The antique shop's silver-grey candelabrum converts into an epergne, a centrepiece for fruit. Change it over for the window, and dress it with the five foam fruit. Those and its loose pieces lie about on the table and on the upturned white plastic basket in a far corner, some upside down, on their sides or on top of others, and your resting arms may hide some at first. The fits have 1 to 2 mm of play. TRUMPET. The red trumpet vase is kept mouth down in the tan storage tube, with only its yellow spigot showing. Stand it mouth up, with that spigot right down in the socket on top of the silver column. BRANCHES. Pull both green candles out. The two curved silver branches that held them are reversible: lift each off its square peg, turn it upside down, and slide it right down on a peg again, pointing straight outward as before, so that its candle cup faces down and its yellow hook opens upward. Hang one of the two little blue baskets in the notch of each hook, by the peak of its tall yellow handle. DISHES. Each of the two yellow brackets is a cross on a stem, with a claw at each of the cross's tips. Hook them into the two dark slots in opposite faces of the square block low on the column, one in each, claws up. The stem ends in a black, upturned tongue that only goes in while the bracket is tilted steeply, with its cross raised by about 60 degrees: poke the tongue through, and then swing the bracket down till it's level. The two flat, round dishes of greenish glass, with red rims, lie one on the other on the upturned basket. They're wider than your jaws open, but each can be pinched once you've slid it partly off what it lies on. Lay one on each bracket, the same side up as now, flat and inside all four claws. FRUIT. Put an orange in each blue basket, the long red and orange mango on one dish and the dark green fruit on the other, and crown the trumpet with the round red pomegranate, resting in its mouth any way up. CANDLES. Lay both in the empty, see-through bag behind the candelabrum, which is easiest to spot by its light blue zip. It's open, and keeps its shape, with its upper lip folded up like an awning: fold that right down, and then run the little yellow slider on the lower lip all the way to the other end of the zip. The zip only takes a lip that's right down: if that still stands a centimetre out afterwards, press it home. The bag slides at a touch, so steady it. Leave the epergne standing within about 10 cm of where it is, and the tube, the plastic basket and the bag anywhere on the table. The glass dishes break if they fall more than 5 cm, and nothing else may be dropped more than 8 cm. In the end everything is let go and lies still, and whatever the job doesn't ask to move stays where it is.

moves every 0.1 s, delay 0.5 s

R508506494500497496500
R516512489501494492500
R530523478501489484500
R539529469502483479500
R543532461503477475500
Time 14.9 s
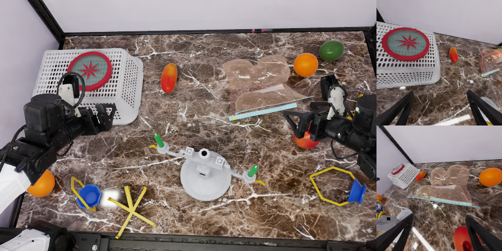C566 R558673339446547570584536541096 L427671342529561574594469489095

R542536457503474473500
R529540463502474476500
R517541470501475479500
R500532483501479487500
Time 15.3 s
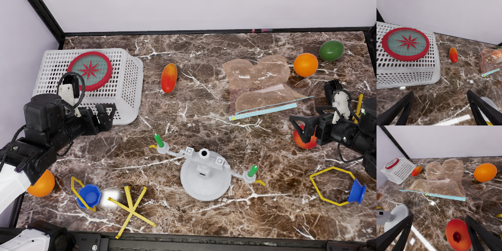C566 R565678337449552568586530542096 L427671342529561574594469489095

R492524494501485493500
R490512498502490498500
R491503501503493500500
R493497501504495501500
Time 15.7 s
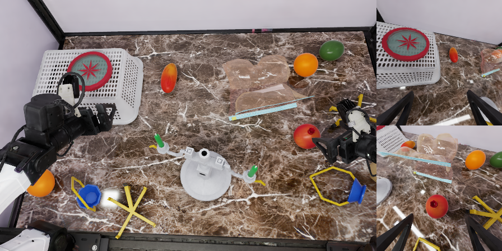C566 R580688328454565561584509554096 L427671342529561574594469489095

R493496501504495501500
R494496501503496501500
R494497500503496501500
R494497500502496502500
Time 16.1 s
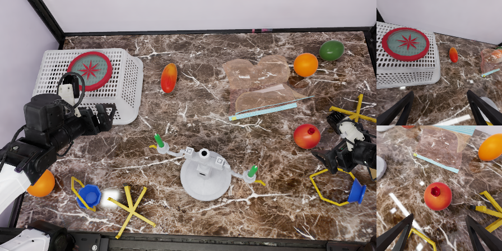C566 R580697324453571553578503563096 L427671342529561574594469489095

R495498499501497502500
R497498499
R498499499
hold
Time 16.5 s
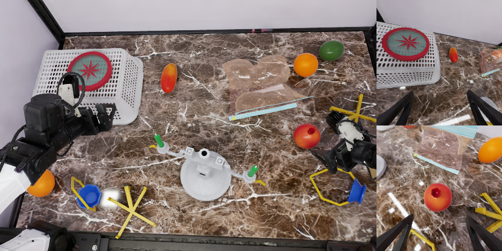C566 R580696325453570554577502564096 L427671342529561574594469489095

hold
hold
hold
R499503502
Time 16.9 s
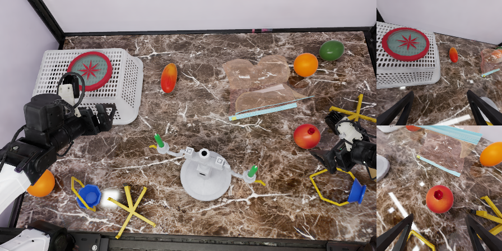C566 R579696325451568554575501566096 L427671342529561574594469489095

R498505504
R494509508
R491512512
R488515517
R488517520502503499500
R490517522502505499500
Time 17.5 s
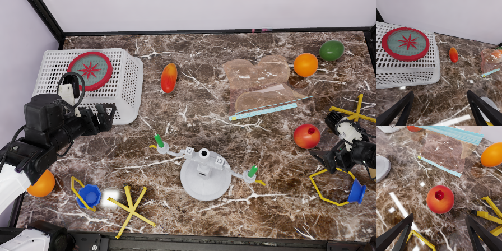C566 R578696325450568553574502567096 L427671342529561574594469489095

R493515522503505499500
R497510520503506499500
R499506518503506498500
R502501515504506498500
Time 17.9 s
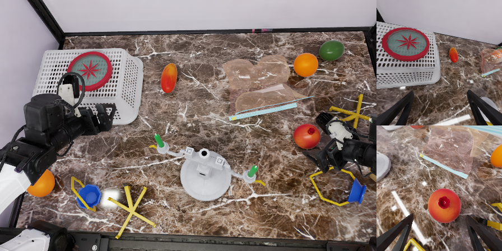C566 R574701327447569550572504570096 L427671342529561574594469489095

R504498512503505498500
R506497510503505499500
R506498508502505499500
R506498508502505499500
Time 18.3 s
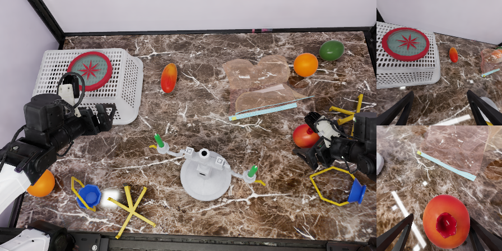C566 R570707330447569549571505570096 L427671342529561574594469489095

R506499507501505498500
R505500505500504498500
R504500504500503499500
R502499503
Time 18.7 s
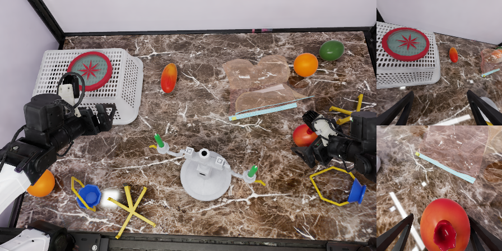C566 R569707332448568551572503570096 L427671342529561574594469489095

R501499502
hold
hold
hold
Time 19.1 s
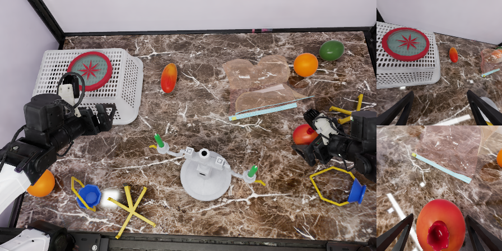C566 R570707333450568553574502567096 L427671342529561574594469489095

R499499501500499500460
R499499501500499500460
R499499501500499500473
R499498501501499500492
R499498501501500500492
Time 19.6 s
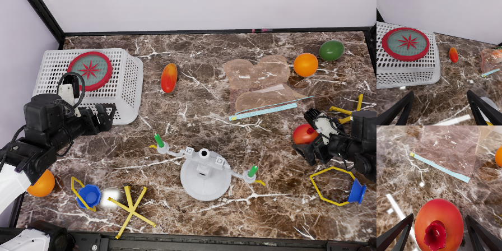C566 R571707333451569554575502567096 L427671342529561574594469489095

R499498501501500500492
R500498501
R500498501
hold
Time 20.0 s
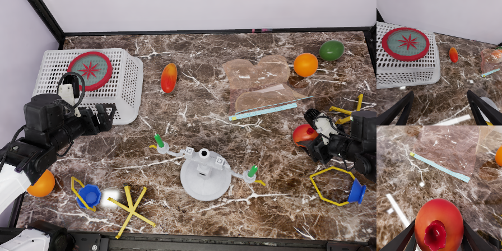C566 R571707333451569553575502567062 L427671342529561574594469489095

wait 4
R500488501
R500476501
R500466500
R500463498
R512473496496502500490
R524485495493505499490
R544487499492510499490
R559481505493513500490
R557480523495511501490
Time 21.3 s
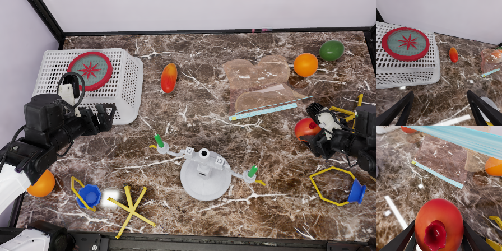C566 R571698336451566557575499566062 L427671342529561574594469489095

R547483538496508501490
R531497552495504502490
R523510558494502502490
R516515562494502503490
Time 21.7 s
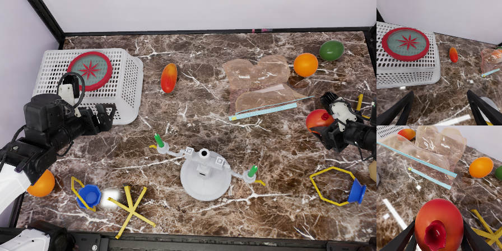C566 R579690338456567560580499560062 L427671342529561574594469489095

R512513566496502503490
R507520559497502502490
R505529551497502502490
R502534527496502502490
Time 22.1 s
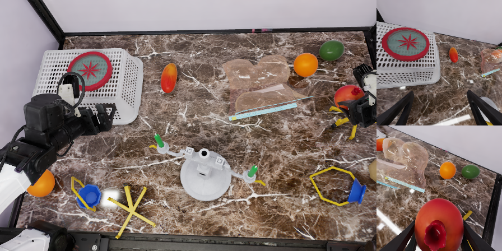C566 R596683353465567566588498548062 L427671342529561574594469489095

R501532513497502501490
R499518503
R499508501
R498509498
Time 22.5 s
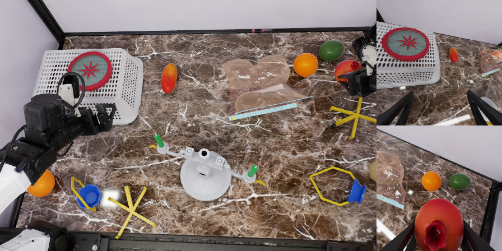C566 R601687375466567566588499547062 L427671342529561574594469489095

R497511496
R497511496497500501490
R497512495497500501490
R497512495497500501490
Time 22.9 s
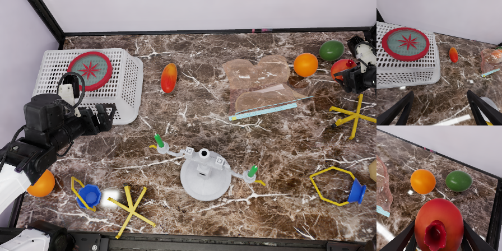C566 R603694381467568565589500545062 L427671342529561574594469489095

R498511495497500501490
R499509497
R500504498
hold
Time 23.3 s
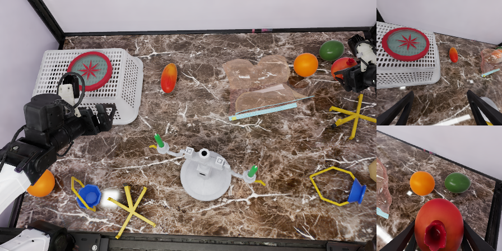C566 R603694381467567566589499545062 L427671342529561574594469489095

hold
hold
R500498501
R500498500
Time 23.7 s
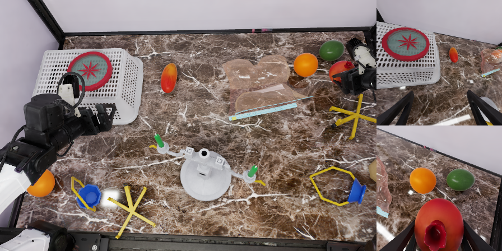C566 R602696380467569565589501545062 L427671342529561574594469489095

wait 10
R500506500
R500514500
R500524500
R500532501
R500532502
R500527502
R500514503
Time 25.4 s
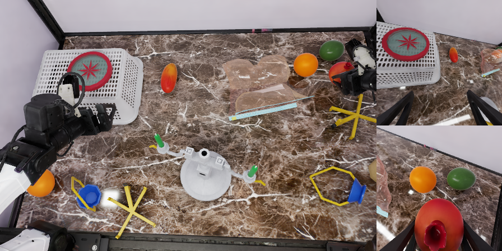C566 R602697380467569564589501545062 L427671342529561574594469489095

R500506504
R500504503
R500505501
R500506500
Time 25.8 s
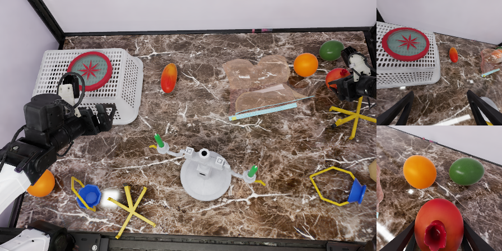C566 R602705379467570564589502545062 L427671342529561574594469489095

R500507500
R500507500
R500505499
R500503499
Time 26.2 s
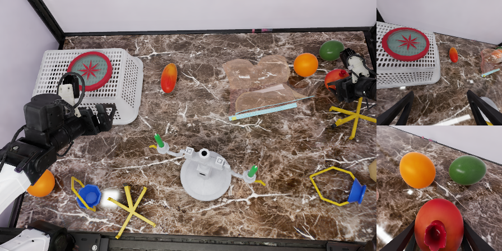C566 R602706380467568565589501545062 L427671342529561574594469489095

R500502499
hold
hold
hold
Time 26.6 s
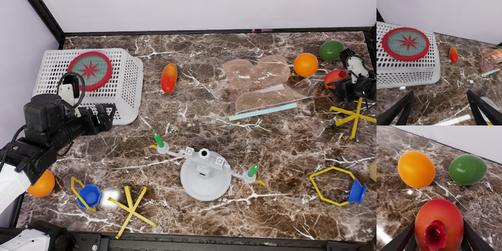C566 R602707380467568565589501545062 L427671342529561574594469489095

R499501499499500500533
R499501499499500500533
R499501499499500500525
hold
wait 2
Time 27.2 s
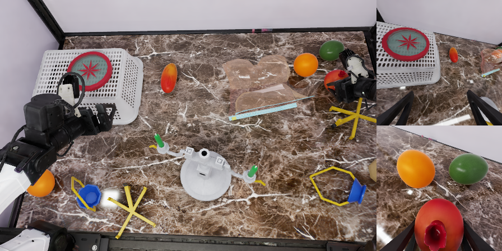C566 R602707380467569565589501545066 L427671342529561574594469489095

hold
hold
hold
hold
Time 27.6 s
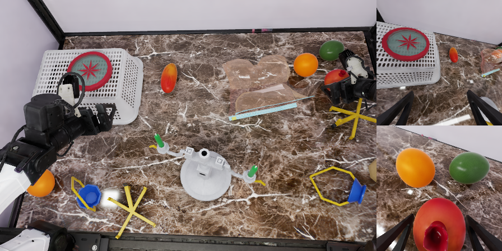C566 R602708380467569564589501545094 L427671342529561574594469489095

R500498501
R500498501
R500497501
R500497502
R500497501
R500497502
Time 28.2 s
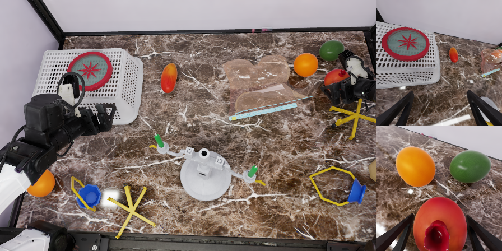C566 R602708379467569564589502545094 L427671342529561574594469489095

R500497502
R500497502
R501497502
R500497502
R500498502
R500497502
R501497502
R501497502
R501498502
R501498501
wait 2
R502496498 L507498492504506500466
R504493495 L513497485508512499466
R507487489 L525494470516523499479
R510481483 L536487461524533497500
R511476478 L546481456529540497500
R514478474 L552476454532544496500
R512487474 L554475453533546496500
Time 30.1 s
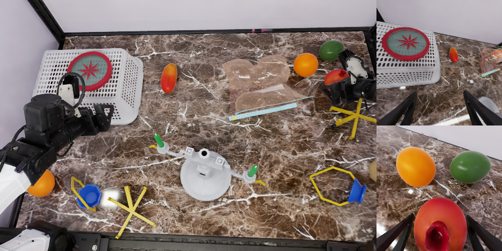C566 R602708379466569564589502545094 L427672341529561574594469488073

R508495476498498501500 L554476451534547496500
R495492481498493502500 L555481454532544497500
R484485487498490503500 L557484458531542497500
R468465490500483504500 L548489474524530497500
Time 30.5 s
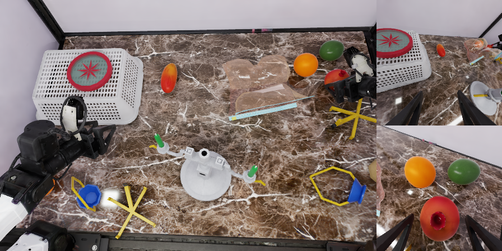C566 R604701378468568566590501544094 L434672329549548572587471460062

R456444494502479505500 L536493490517518497500
R443431492504474507500 L520493499511509497500
R435430485504472508500 L511489500510504497500
R429444477502471509500 L505486498509502497500
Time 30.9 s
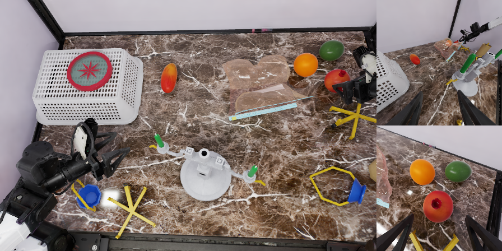C566 R606697373467568565590501544094 L448669316578528556562483423062

R425458473500470509500 L504490497507502498500
R419473472500469510500 L502494497505502499500
R416480473500469510500 L501496498504501499500
R415491473500469511500 L501497498503501499500
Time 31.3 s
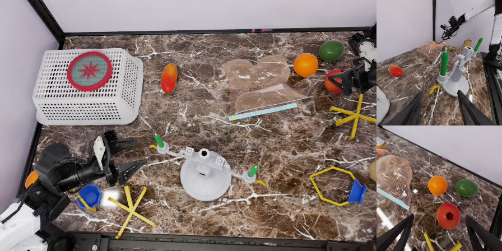C566 R595681375454565561581502559094 L458671312588522543546490412062

R417499473499470511500 L501498498
R419505470498470511500 L501498498
R421505467498471510500
R423501463499471511500
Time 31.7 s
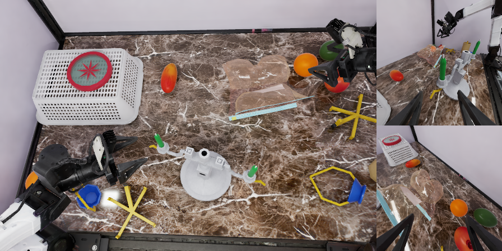C566 R572666372435558548562504579094 L458669312588519543545493411062

R425499459500471511500
R428499454499471512500
R431499452499471512500
R434499448498471512500
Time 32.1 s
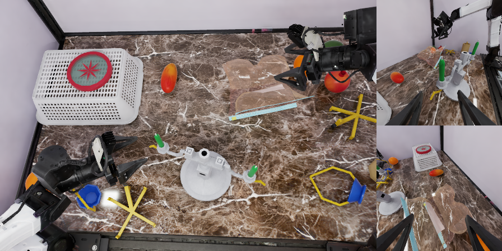C566 R545663366419551528536507593094 L459668312589517543544495410062

R436499446499471512500
R440499441498471513500
R443499438497471513500
R449503441497475511500
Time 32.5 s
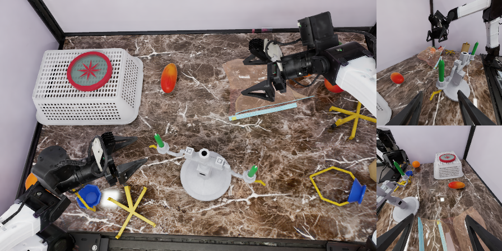C566 R520661355410544504509508599094 L459668311589516543544496410062

R452504446497478510500
R464508462498486508500
R473509478498492506500
R486509492498496504500
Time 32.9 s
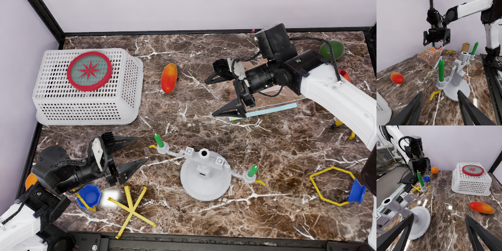C566 R499660339409535479480508598094 L459668311589517543544496410062

R495512499496498502500
R500515500495498500500
R501516500495498499500
R502516499495498499500
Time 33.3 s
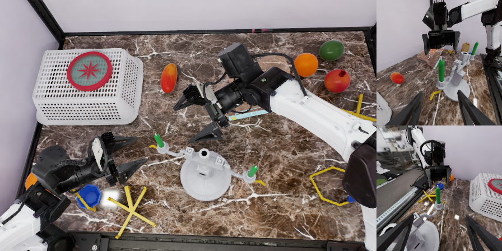C566 R483660323413528460460506592094 L459668311589517543544496410062

R502516499495498499500
R502514499496498499500
R503510499497499499500
R503505500
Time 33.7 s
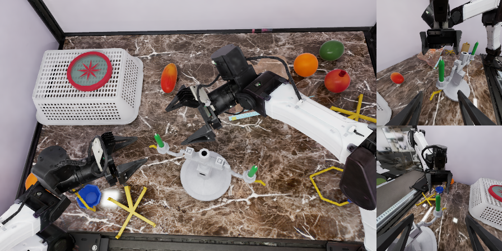C566 R480659322412526460459502591094 L459668311589517543544496410062

R503501500
R502499502
R501498502
R501498501
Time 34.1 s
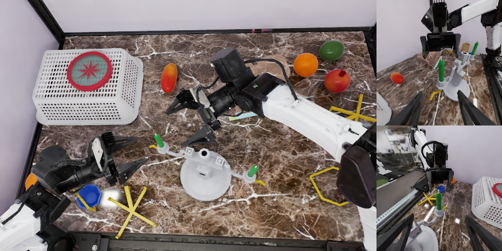C566 R480662322413525458458506591094 L459668311589517543544496410062

hold
hold
hold
hold
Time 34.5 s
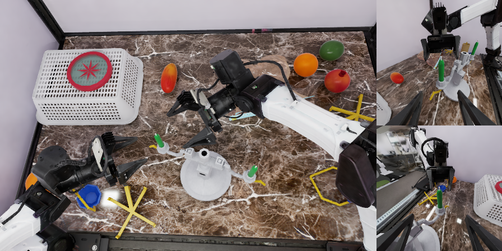C566 R480663321413525457458508590094 L459668311589517543544495410062

hold
hold
R500498500
R500498500
R500498500
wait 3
R497499499501500501460 L503502501
R495499497502500501460 L505503502501501500500
R490501494502500502460 L511506504502502499500
R486502491503500502476 L515504508504501497500
R481503489502500502482 L519502511506501496500
R476503486502500502494 L521497514508499495500
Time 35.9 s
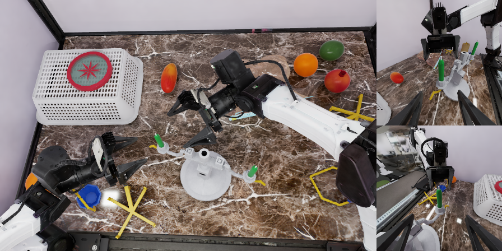C566 R480663322413525457458508590087 L459668311589517542544495410062

R474505486 L519492517509497495500
R475509489 L518488517509496494500
R479510493 L513485517508496494500
R482512497500503497500 L511487516505496495500
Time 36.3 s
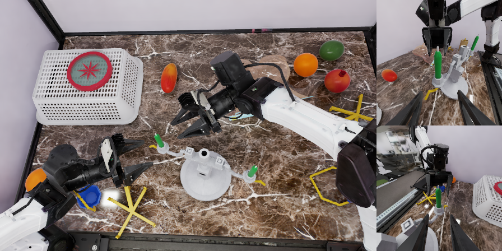C566 R479664321413524458458505590035 L462674311590521538540492409062

R487514500499503497500 L507488513503496496500
R490516501499503496500 L505488510502497497500
R491515502499502497500 L504489508501498498500
R492515501499502496500 L503490507501498498500
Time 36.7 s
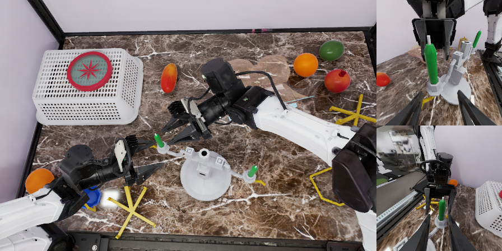C566 R473663317413522456455501589032 L468678312591519537538495408062

R492515501498502496500 L503490507501498498500
R492514501498502497500 L503490507501498498500
R493512501499501497500 L502490508501498498500
R495506500 L501492507
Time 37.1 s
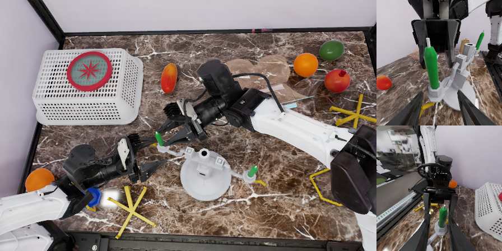C566 R471663316412522457456500590032 L470678314591517539540497408062

R497499501 L500496504
R499494501 L499500502
R500493501
R501497500
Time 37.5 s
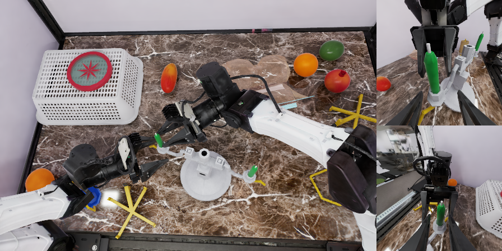C566 R471666316412523458457503590032 L471676314591516538539497408062

R501499499
hold
hold
hold
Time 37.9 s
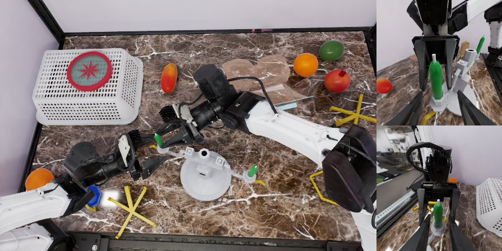C566 R469667316412524458458503591032 L471675315591515539540497408062

hold
hold
R501498500
hold
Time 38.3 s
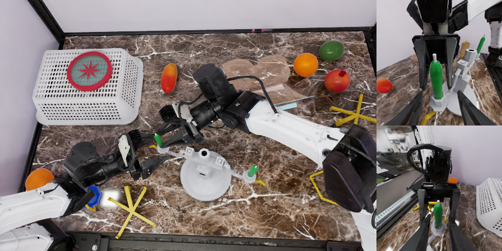C566 R469667316413524458458503591032 L471675316591515539540497409062

hold
hold
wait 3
R501499500500500500468 L500500500501500500460
R501499500499500500468 L500500500501500500460
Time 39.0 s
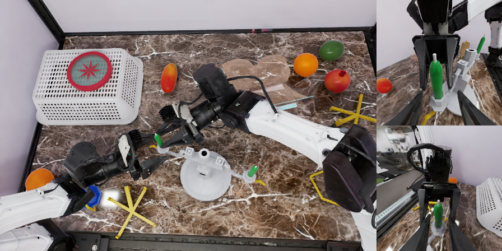C566 R469667316413524458457503590032 L471675316591515539540497409062

R500498500499500500484 L500500500501500500464
R500499500500500500489 L500499499501500499488
R500499500500500500489 L500499498501501499491
R500499500500500500489 L500499498501501499492
L500499499501501499492
L500499498
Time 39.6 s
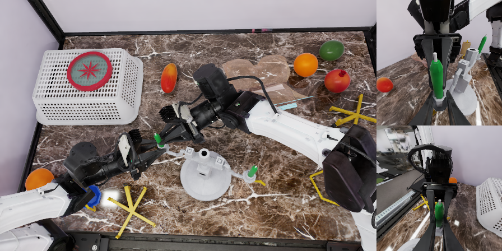C566 R469667316413524458457503590012 L471675316590515540541497409022

L500499498
L501499498
L501499498
L501499498
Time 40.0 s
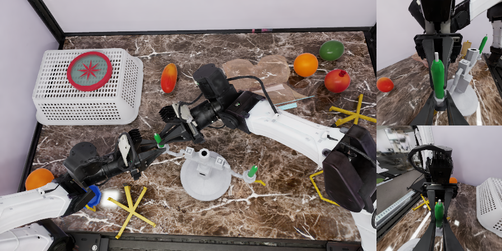C566 R469667316413524458457503590012 L471675316590515541542497409021

L500499498
L501499498
L501499498
L501499498
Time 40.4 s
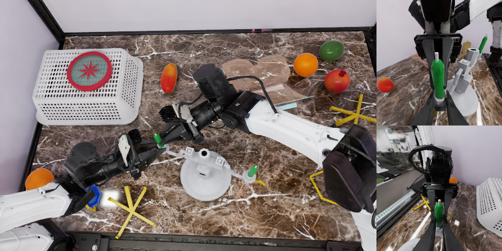C566 R469667316413524458457503590012 L471675316590515541542497409021

hold
hold
L501499498
L501499498
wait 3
R500493500
R500487500
R500481500
R500478500
R501476500
R501475500
R501480499
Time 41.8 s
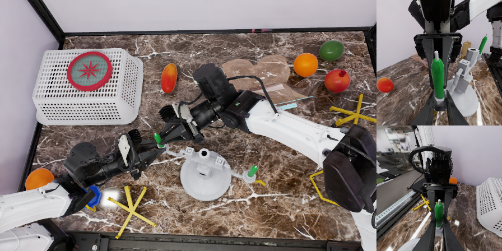C566 R469667316413525458457504590012 L471675316590514541542497409021

R502487498
R502492498
R502494499
R502493499
